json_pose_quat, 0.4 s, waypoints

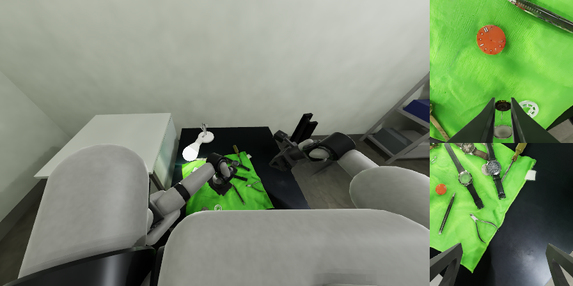R 443 -223 210, 38 34 -86, 67 -74 0, 89. L 366 37 54, 1 -3 -100, -70 -72 1, 16. Base. Camera 63 62 702, 70 0 -71, -1 -100 0
{"right": {"position": [0.443, -0.223, 0.210], "rotation": [0.094, -0.900, -0.346, -0.249], "gripper": 0.089}, "left": {"position": [0.366, 0.037, 0.054], "rotation": [0.013, 0.926, -0.377, 0.013], "gripper": 0.016}, "base": [0.000, 0.000, 0.000]}

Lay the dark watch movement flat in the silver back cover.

{"right": {"position": [0.444, -0.223, 0.212], "rotation": [0.093, -0.899, -0.347, -0.251]}, "left": {"position": [0.332, 0.069, 0.053], "rotation": [0.009, 0.926, -0.378, 0.007], "gripper": 0.012}}
